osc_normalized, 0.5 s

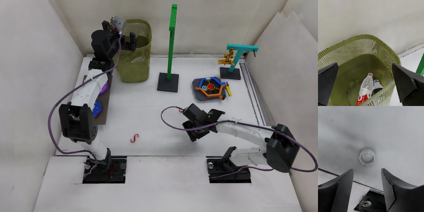R 139 -148 58, 24 13 -96, 49 -87 0, 48. L 522 185 386, 91 -42 8, -41 -90 -13, 90. Camera -190 44 943, 50 -1 -87, -1 -100 0

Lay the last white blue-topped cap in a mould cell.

[0.001, 0.005, -0.005, 0.003, -0.003, 0.002, -0.09, 0.000, 0.000, 0.000, 0.000, 0.000, 0.000, -1.00]
